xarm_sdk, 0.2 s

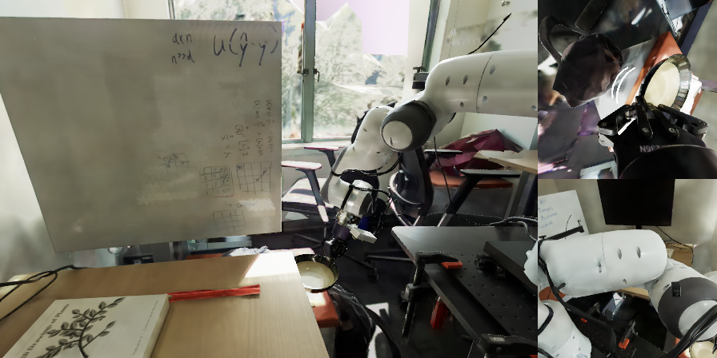R 310 -486 -207, 39 29 -87, 71 51 48, 6. Camera 528 379 455, 2 -94 -33, -100 -2 -1
arm.set_servo_cartesian([309.8, -485.9, -207.2, 151.0, -0.4, 126.1])
arm.set_gripper_position(62)

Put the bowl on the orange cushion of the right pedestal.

arm.set_servo_cartesian([308.9, -486.2, -208.3, 151.5, -0.4, 126.0])
arm.set_gripper_position(445)
